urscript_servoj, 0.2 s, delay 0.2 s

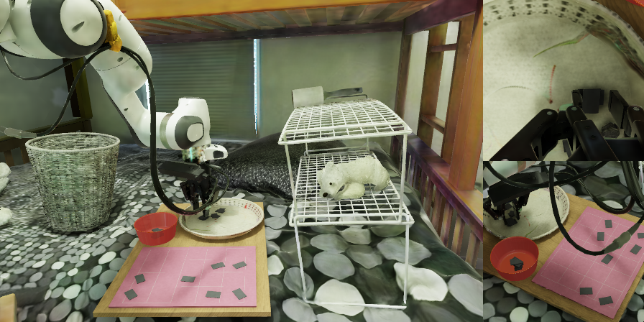R joints 26 46 4 -93 -5 140 7, 592 342 48, 0 0 -100, -43 90 0, 34. Camera 225 -512 488, 50 82 -29, 85 -53 -4
servoj([0.4584, 0.7975, 0.0713, -1.6225, -0.0894, 2.4426, 0.1149])
rq_move(155)

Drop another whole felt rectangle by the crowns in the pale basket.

servoj([0.3884, 0.6329, 0.0267, -1.8544, -0.0402, 2.5048, 0.1474])
rq_move(151)
